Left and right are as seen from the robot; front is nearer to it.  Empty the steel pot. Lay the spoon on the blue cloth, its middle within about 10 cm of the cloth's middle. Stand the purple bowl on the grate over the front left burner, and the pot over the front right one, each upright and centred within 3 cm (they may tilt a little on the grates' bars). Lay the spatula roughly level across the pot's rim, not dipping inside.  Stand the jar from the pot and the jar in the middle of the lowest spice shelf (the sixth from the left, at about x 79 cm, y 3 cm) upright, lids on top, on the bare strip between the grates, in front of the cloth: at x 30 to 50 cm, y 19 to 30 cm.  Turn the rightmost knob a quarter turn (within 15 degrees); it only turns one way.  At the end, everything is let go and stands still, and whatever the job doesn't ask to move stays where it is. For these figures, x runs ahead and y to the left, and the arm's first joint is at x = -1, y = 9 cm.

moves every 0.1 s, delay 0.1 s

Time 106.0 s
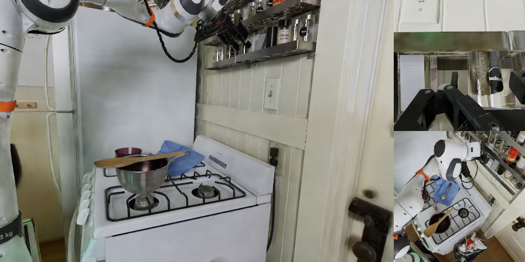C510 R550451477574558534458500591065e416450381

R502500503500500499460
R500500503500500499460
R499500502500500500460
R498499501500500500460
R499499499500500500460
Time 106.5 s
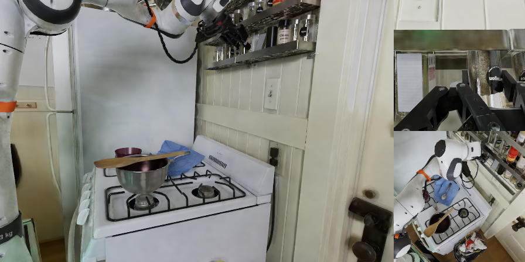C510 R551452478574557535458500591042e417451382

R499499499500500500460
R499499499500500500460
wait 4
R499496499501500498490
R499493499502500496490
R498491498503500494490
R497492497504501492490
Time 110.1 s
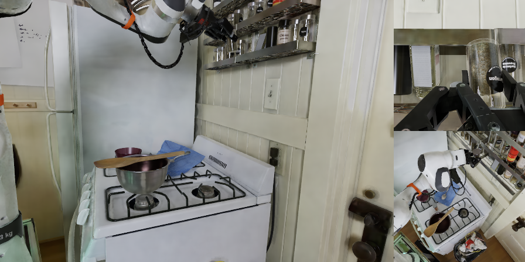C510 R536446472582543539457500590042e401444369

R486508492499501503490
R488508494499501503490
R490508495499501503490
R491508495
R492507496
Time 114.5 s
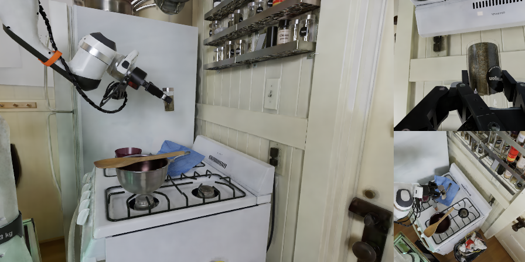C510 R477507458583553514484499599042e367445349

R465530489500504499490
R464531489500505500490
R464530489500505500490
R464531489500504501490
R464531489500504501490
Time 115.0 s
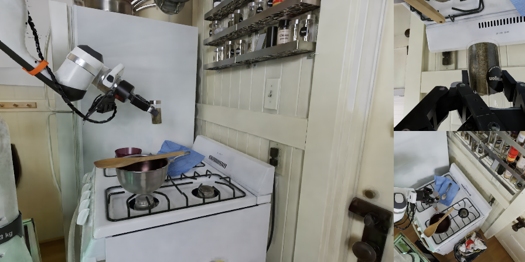C510 R466519455584554508491500600042e363447348

R466530489500504501490
R465530490501504500490
R465531490501504500490
R466530490500504500490
R466531490500504501490
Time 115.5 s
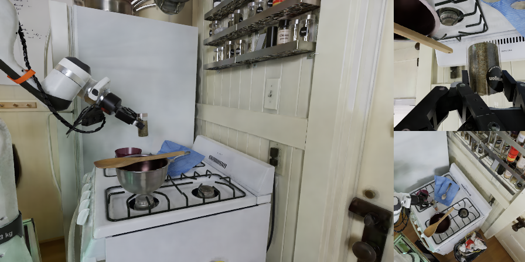C510 R453531452584555503496500600042e361447348

R465533491500504501490
R466533493500504502490
R466535493500505502490
R466536493500505502490
R468534494499504502490
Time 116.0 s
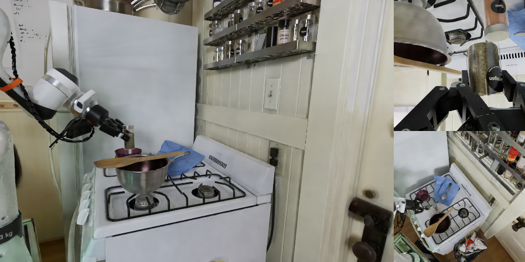C510 R442542449583555499501499600042e360448348

R470538495499504502490
R472540495499504502490
R479533496499503502490
R484535497
R490534499
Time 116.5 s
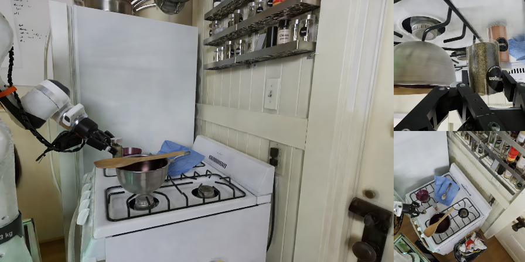C510 R431555446582556495506500600042e363446355

R494529500
R498527501
R501525503
R502522504
R501517504
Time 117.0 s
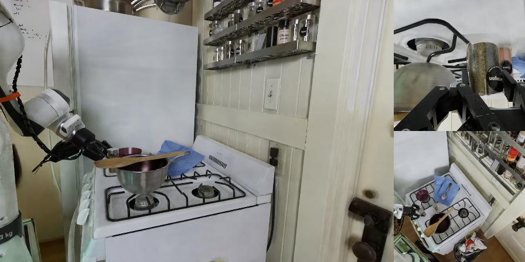C510 R429565445582557494508500600042e368444362

R501514505
R500512506
R501511506
R501512506
R501509506
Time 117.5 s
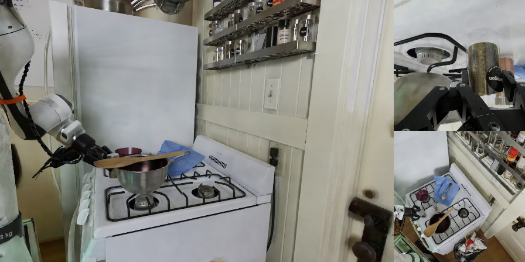C510 R429570445582557493508500600042e373444368

R501509506
R501509506
R501507505
R501505505
R501503505
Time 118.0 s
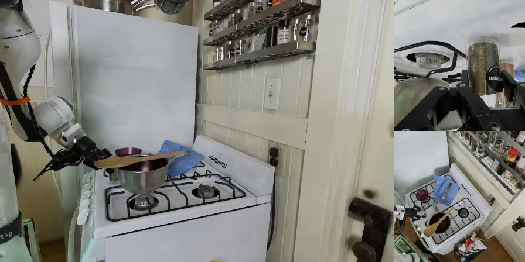C510 R429572445582557493508500600042e376444371

R501501505
R501501505500499499525
R501501504500499499525
R501502504500500500525
R500502502500500501518
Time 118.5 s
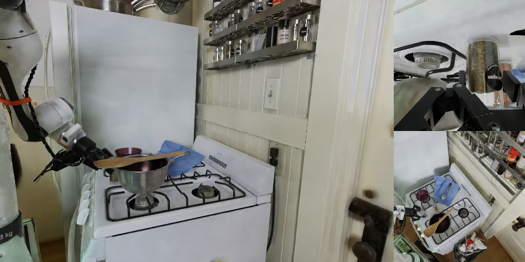C510 R429572446582557494508500600053e378444372

R500503501500500501509
hold
hold
hold
hold
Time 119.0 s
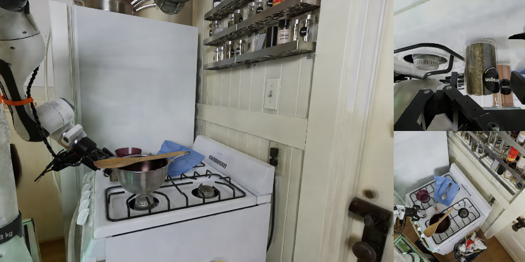C510 R429573446582557494508500600066e379444373

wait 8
R493494500
R485489501
R471476502
R460464503
R457463493
R460466482499498497500
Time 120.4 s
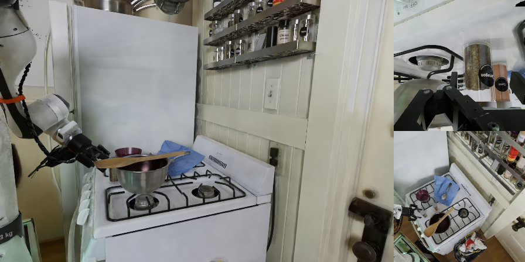C510 R423571447580559493509499600066e375444370

R467480469496497499500
R474492459494496502500
R484502457489494508493
R490508459486492512493
R495512467484490517495
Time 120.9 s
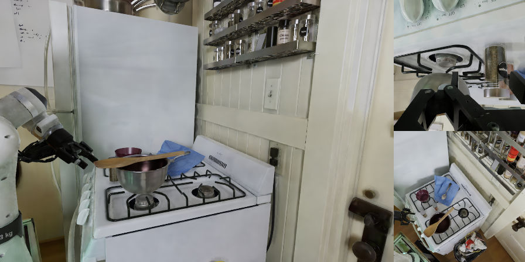C510 R410566437579561491506506600062e364446353

R496516472483489519500
R497517476483488520500
R496519477483488521500
R495519478483488521500
R495519478483488521500
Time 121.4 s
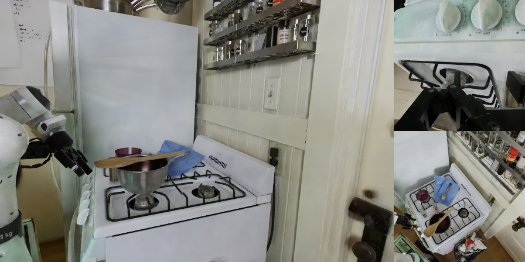C510 R410571427566573485492528596059e366446344

R494519479483488521493
R494520479483488522493
R493520479483488522495
R492522479482488522500
R491517486487491517500
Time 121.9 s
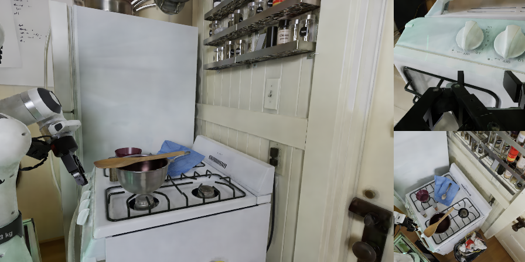C510 R411577419551582474472544585052e371445344

R490517488488492516500
R490516489489493515500
R490515489489493515500
R490512493492495512500
R490510495493495511500
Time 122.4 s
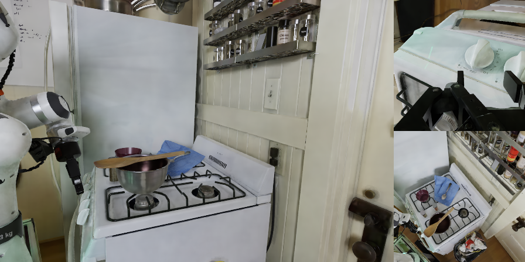C510 R411582413541584465458551575052e375444349

R491509496494495511500
R491509496493495511500
R491509496493496512500
R491509496493496512500
R492507498494497510500
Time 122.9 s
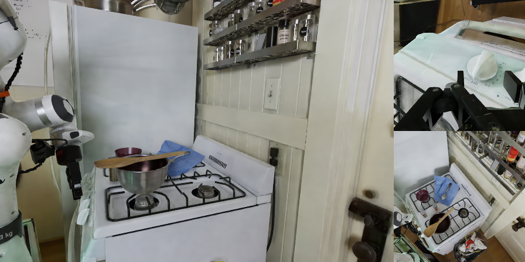C510 R411584410537585461451553569052e377443352

R492505500496498507500
R492503502498499505500
R493501503499499505500
R493500503499499504500
R494500503499499504500
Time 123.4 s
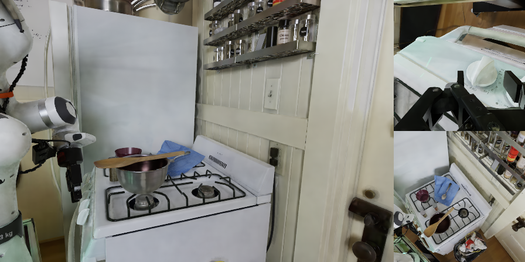C510 R410586409533585458446553565052e379442355

R494500502499500503500
R496500501
R497500500
hold
hold
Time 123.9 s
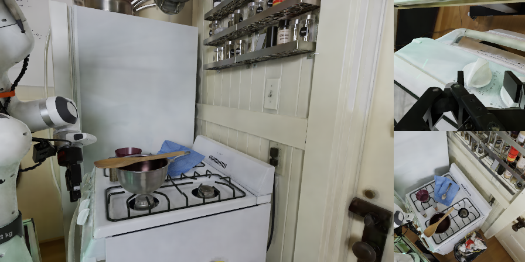C510 R409586410530585458445552565052e379442355

hold
hold
hold
hold
hold
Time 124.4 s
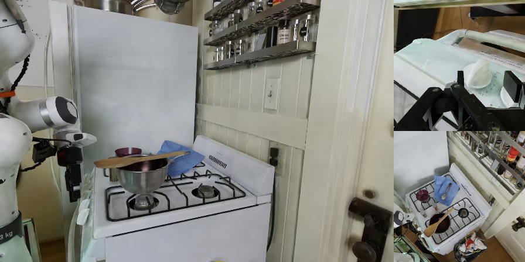C510 R409586410530585457445552565052e379442356

hold
R503509496
R506518492
R509526488
R512530487
R511528489
R510525491
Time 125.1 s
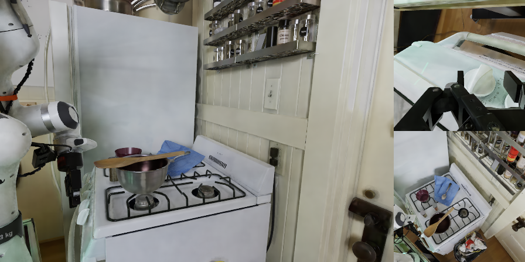C510 R410590407530585456444553564052e381442359

R509522493
R508520494503500499500
R507518494503500499500
R507516495503500499500
R505512496503500499500
